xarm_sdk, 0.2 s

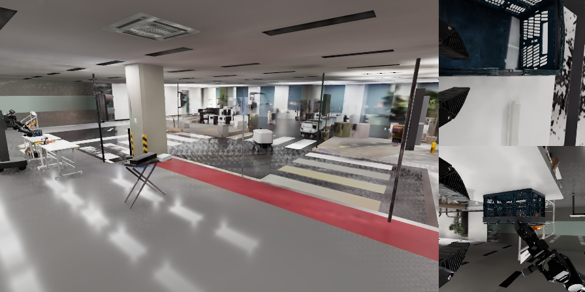R 332 -165 146, 37 93 -1, 0 1 100, 59. L 428 265 158, 64 7 -76, 11 -99 1, 40. Camera -1186 -7449 1100, 77 60 -22, 62 -79 0
right.set_servo_cartesian([331.6, -164.6, 146.2, 90.4, 0.4, 158.4])
right.set_gripper_position(552)
left.set_servo_cartesian([428.1, 264.7, 158.5, 179.4, -40.3, 6.7])
left.set_gripper_position(370)

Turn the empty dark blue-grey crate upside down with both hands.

right.set_servo_cartesian([331.7, -164.7, 146.1, 90.3, 0.5, 158.4])
right.set_gripper_position(547)
left.set_servo_cartesian([432.4, 267.5, 137.6, 180.2, -39.9, 6.3])
left.set_gripper_position(242)
